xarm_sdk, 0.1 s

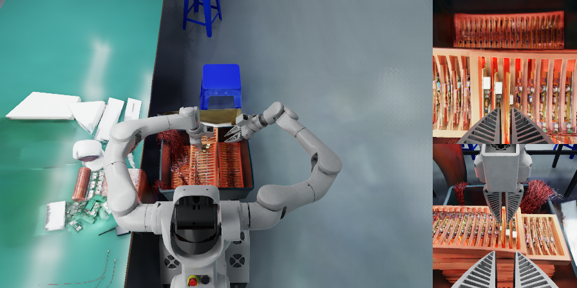R 495 -129 21, 0 67 -74, 100 -1 -1, 23. L 491 18 -80, 0 -10 -99, -100 1 0, 12. Camera -178 -40 1203, 48 -2 -88, -2 -100 2
right.set_servo_cartesian([494.5, -129.0, 20.6, -179.6, -42.1, 89.1])
right.set_gripper_position(163)
left.set_servo_cartesian([491.2, 18.0, -80.3, -179.8, -5.8, -90.4])
left.set_gripper_position(88)

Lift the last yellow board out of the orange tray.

right.set_servo_cartesian([494.7, -129.2, 20.5, -179.5, -42.1, 89.1])
right.set_gripper_position(173)
left.set_servo_cartesian([490.2, 19.5, -87.8, -179.8, -5.6, -90.4])
left.set_gripper_position(85)
